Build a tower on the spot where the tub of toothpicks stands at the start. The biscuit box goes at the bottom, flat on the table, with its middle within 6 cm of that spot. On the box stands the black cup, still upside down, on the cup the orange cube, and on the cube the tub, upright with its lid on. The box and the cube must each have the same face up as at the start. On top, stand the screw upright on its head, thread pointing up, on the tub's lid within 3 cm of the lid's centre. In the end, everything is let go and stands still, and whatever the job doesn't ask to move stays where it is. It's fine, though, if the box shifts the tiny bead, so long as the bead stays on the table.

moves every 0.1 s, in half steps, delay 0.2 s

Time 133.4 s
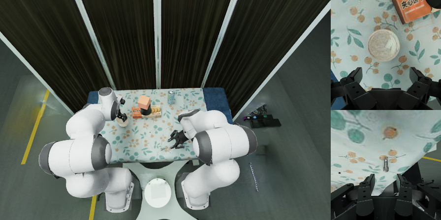C562 R514795343433571477533500406040e555648300 L423778382499600498595500469085e431646288

L493534493
L493530493
L493528493
L493528493
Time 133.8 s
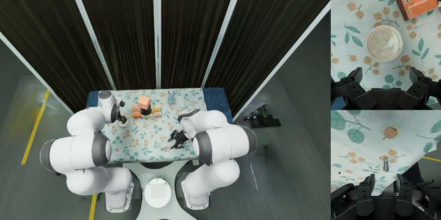C562 R514795343433571477533500406040e555648300 L422783381499600498595500469085e430647291

L493528493
L493524493
L493518493
L492512495
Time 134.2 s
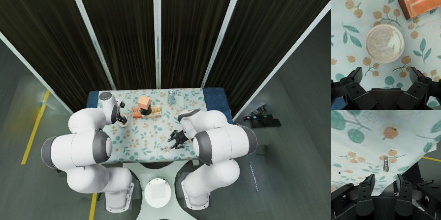C562 R514795343433571477533500406040e555648300 L422786381499600498595500469085e430647293

L494508496
L494506496
L496506494
L498504494
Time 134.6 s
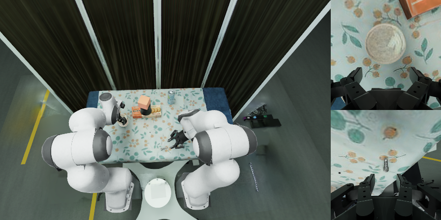C562 R514795343433571477533500406040e555648300 L422787381499600499595500468085e430647295

hold
hold
L504496500
L504496502
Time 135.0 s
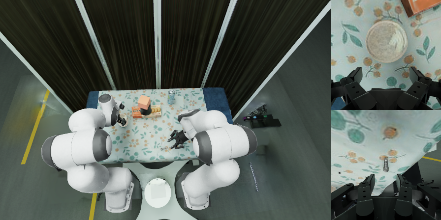C562 R514795343433571477533500406040e555648300 L421788380499600499594501467085e430647295

L504496500
L504496500
L504496500
L504496500
